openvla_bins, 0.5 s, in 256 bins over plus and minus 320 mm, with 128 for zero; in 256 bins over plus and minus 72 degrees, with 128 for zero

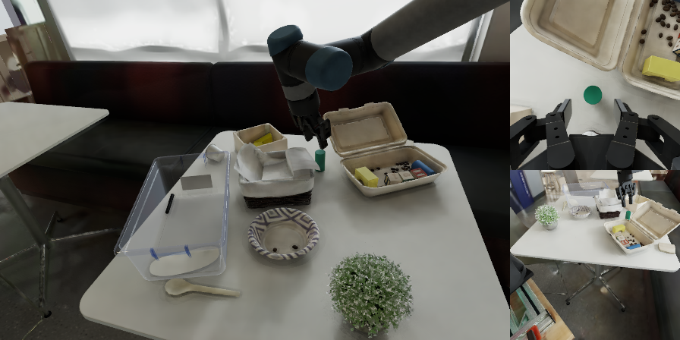R 164 -83 841, 36 67 65, 52 43 -74, 50. Camera 517, -8 -83 -55

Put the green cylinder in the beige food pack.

130 131 131 128 128 128 151
